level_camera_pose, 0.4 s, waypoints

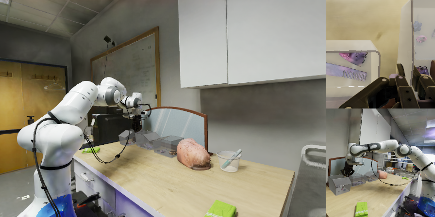R -234 261 1332, -7 100 7, -67 -10 74, 14. Camera 352, 0 4 100, 100 3 0
R441565583493600507433490574014

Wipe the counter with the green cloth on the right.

R445547579494599510433489573022
